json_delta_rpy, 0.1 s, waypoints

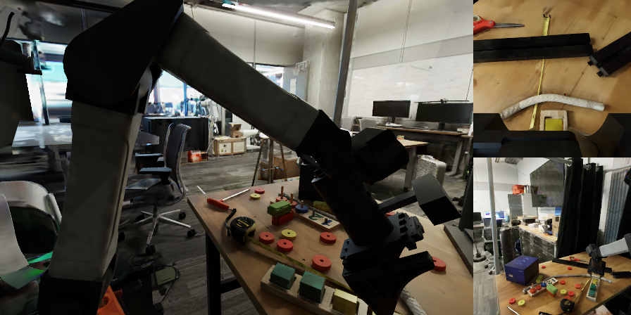R 342 -254 47, 21 -60 -77, -95 -30 -3, 52. Camera -2 -329 316, 64 74 -22, 76 -65 1

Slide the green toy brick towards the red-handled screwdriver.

{"arm": {"position": {"x": 8.8, "y": 21.4, "z": 25.7}, "rotation": {"roll": -1.3, "pitch": -1.7, "yaw": 5.5}, "grip": 0.71}}
